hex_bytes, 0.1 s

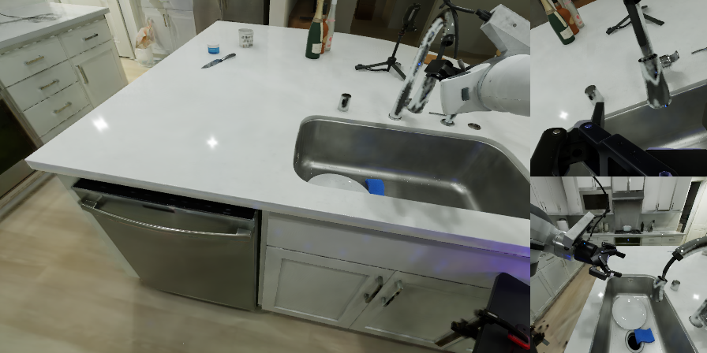R 442 242 602, 16 37 91, 88 36 -30, 89. Camera 525, 3 69 73, 100 -4 0

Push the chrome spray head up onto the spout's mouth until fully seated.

7F2858873809810731000
